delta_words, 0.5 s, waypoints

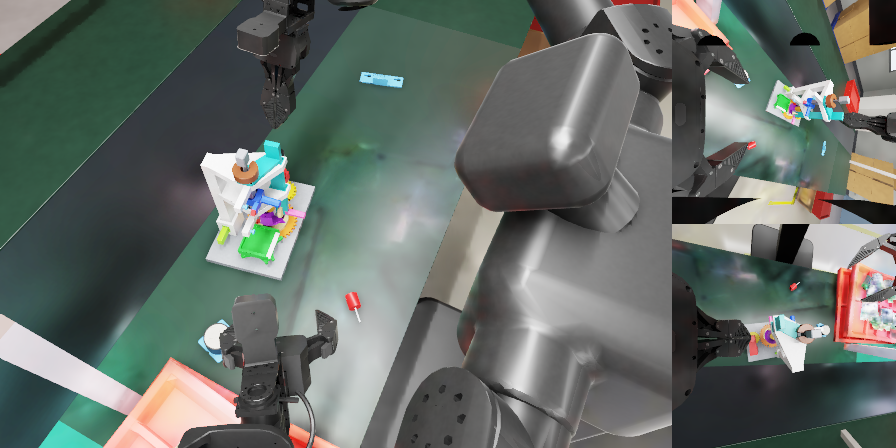R -109 634 616, -13 96 -24, -92 -3 40, 0. L -86 696 255, -8 71 70, 99 0 12, 108. Camera 886, 0 85 52, 100 0 0

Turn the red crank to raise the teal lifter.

R right 16 down 72 away 32 tipnear 3 cw 9 L right 0 tipaway 0 close 1
